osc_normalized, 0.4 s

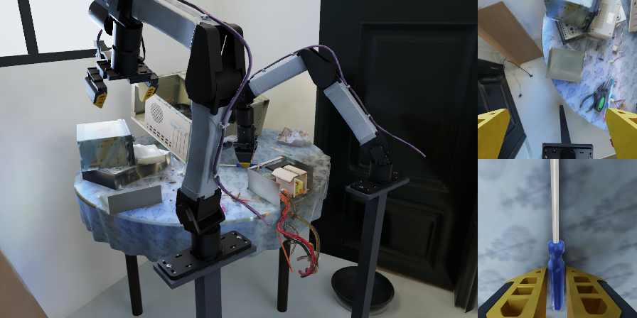R 347 -72 21, -2 -1 -100, 64 -77 0, 14. L 271 359 308, 45 0 -89, 4 -100 1, 93. Camera -597 677 490, 75 -57 -35, -61 -80 0

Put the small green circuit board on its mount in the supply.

[0.004, -0.002, 0.070, 0.008, 0.000, -0.001, 0.07, 0.000, 0.000, 0.000, 0.000, 0.000, 0.000, -1.00]
